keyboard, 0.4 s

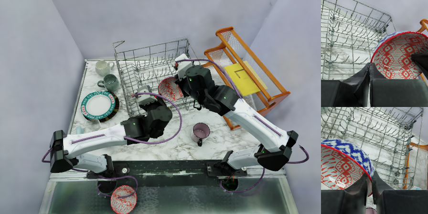R 93 600 463, -37 43 82, 82 -26 51, 8. L -4 625 413, -4 8 100, 86 -51 8, 2. Camera 956, 1 87 50, 100 -1 0

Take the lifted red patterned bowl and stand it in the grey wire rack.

R> w1 x8 L> z37
